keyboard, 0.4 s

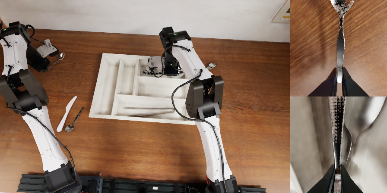R 122 764 503, 2 100 8, 8 -8 99, 9. L -452 752 516, 0 99 13, 78 8 -62, 8. Camera 794, 2 90 45, 100 -2 0

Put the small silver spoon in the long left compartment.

R> x9 L> d1 r4 s1 x8
